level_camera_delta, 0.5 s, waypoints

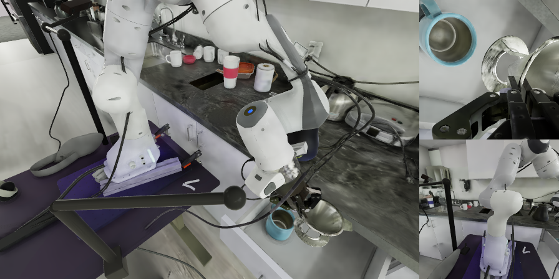R 256 516 278, 51 84 -18, 80 -54 -26, 8. Camera 549, 0 67 75, 100 0 0

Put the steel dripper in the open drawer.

R561577449501507497493
